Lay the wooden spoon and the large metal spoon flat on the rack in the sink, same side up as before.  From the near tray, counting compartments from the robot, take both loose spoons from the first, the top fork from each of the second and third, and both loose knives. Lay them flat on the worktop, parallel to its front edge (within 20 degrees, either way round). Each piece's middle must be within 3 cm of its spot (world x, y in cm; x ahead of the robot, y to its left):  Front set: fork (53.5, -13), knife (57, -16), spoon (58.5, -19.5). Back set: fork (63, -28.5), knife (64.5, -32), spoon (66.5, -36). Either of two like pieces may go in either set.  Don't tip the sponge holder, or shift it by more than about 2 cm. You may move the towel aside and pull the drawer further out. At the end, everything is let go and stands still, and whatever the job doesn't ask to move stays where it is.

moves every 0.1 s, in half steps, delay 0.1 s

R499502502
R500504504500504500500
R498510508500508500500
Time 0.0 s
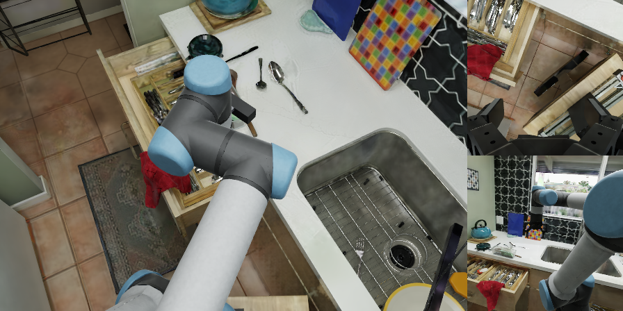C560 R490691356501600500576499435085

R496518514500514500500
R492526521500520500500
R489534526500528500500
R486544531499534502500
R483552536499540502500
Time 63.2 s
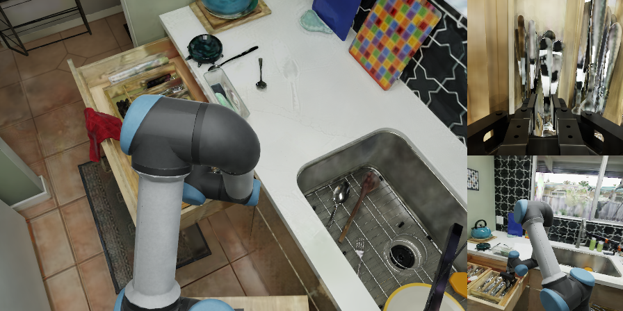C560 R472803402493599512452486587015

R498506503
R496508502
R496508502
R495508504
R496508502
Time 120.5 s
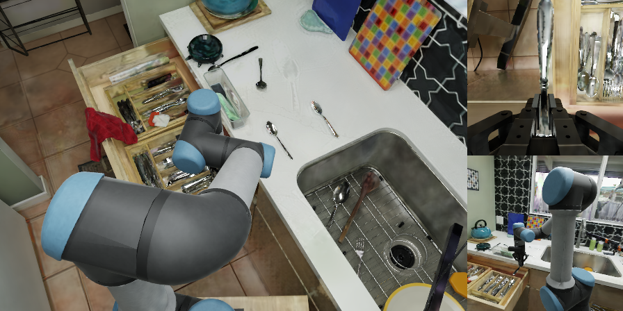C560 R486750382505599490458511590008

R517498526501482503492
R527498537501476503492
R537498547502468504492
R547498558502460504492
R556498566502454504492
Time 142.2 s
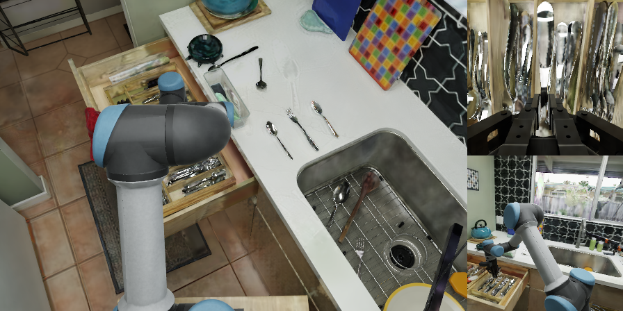C560 R460786428508598484453518586009

R573380388
R561412408
R566418400
R569420394
R578414383503500502491
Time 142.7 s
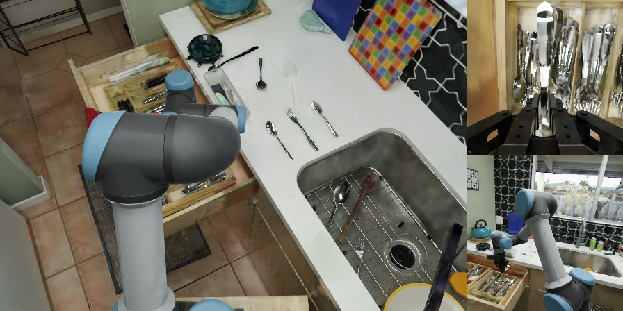C560 R469772414508599485452517586009

R585408371
R566428400
R567426398
R569424394504500500491
R567428398
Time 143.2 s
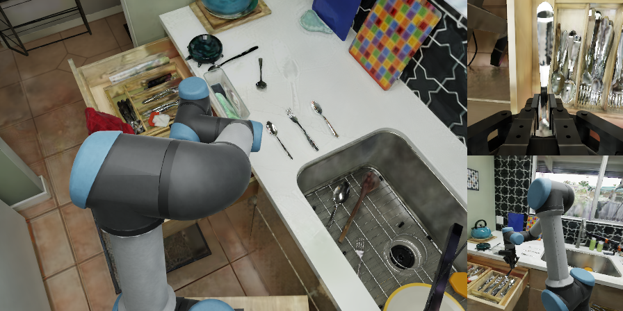C560 R482759396507599486452515587009

R563432405
R545452431
R529468454
R515482474
R507492488
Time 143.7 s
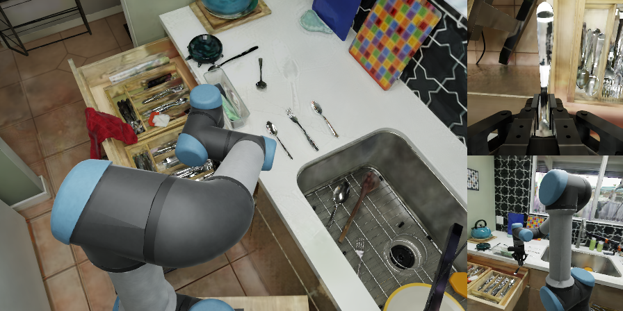C560 R489751385507599487452514587009

R503496495
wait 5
R501500503
R502500504500496500491
R507502509501488503491
R512502514501480503491
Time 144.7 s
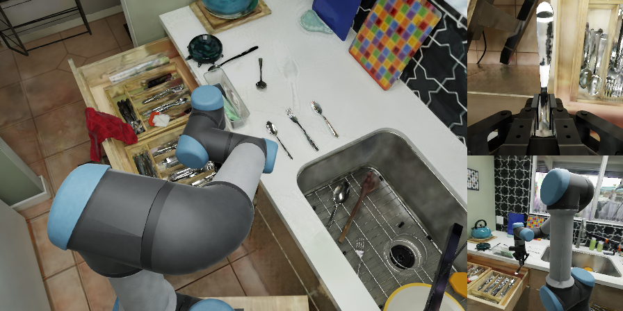C560 R490750384507599488452514586009

R518504520502470504491
R522506525502462504491
R527508530502454504491
R531510534501448505491
R535510539503442506491
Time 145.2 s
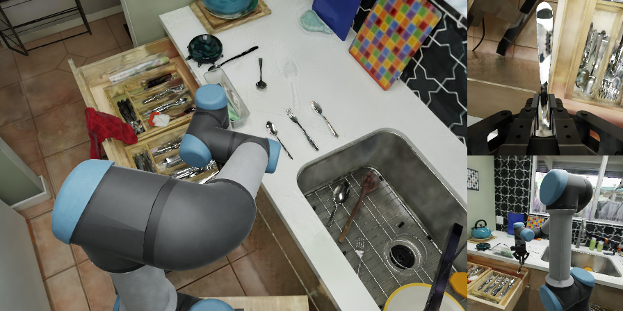C560 R493751387507599490436512576009

R540510542503436506491
R544512544504430505491
R545512545504426505491
R547512546502424504491
R550512546503422502491
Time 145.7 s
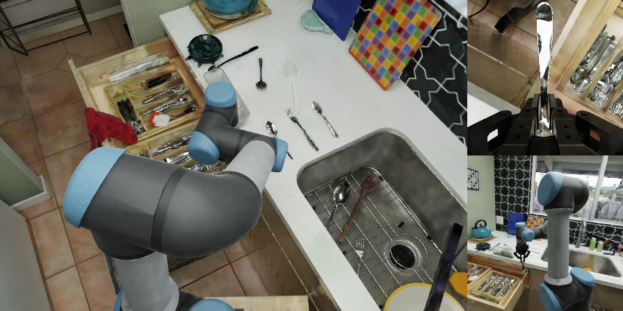C560 R498752392508600494416510553009

R551514547503420502491
R552514545502420501491
R552514545503420499491
R554514543503422499491
R552514542501424498491
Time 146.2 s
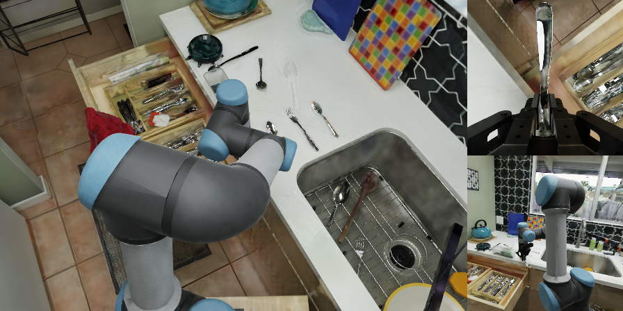C560 R506753398509600498401509514009

R549512538501428498491
R549512536501432498491
R543512533502436497491
R541510529502442497491
R536510526502450497491
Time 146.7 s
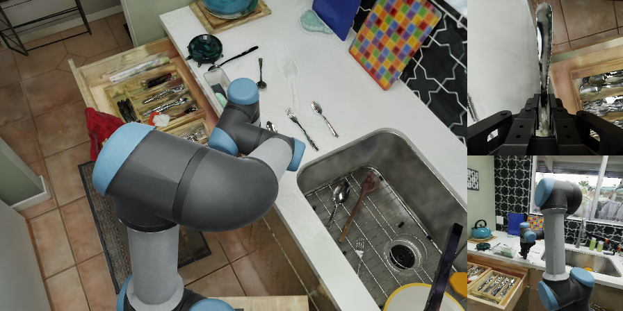C560 R514755404510599503404511474009

R531510523501458498491
R524508519501466498491
R517506515500476500491
R510506511500484500491
R505504508500492500491
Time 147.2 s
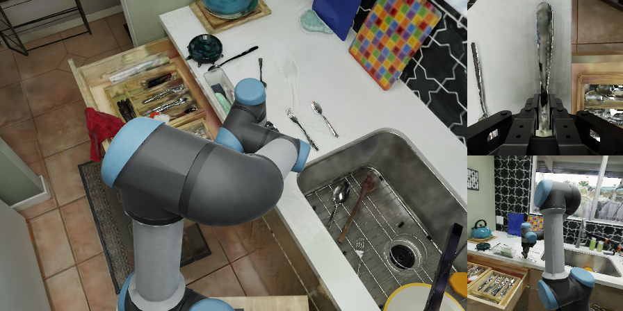C560 R518756406511599505411512456009

R501504505
R500504504
R501504503
R501504503
hold
